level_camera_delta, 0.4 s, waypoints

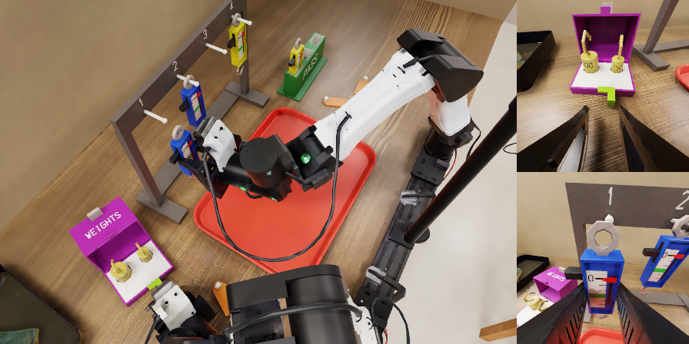R -129 572 380, -88 16 44, 44 -5 90, 37. L -182 761 161, -65 43 63, 69 0 72, 39. Camera 794, 0 86 51, 100 0 0

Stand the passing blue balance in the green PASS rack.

R550480530497502502489 L504497503500502500501
